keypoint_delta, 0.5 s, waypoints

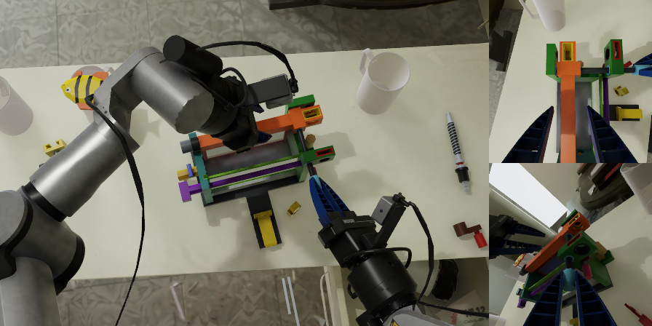R 126 992 248, -44 21 87, 68 72 17, 15. L 27 956 350, 49 86 13, 26 0 -97, 45. Camera 1125, 0 96 28, 100 0 0

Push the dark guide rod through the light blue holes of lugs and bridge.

R499499505511513502490491497 L497500501500501497497500506
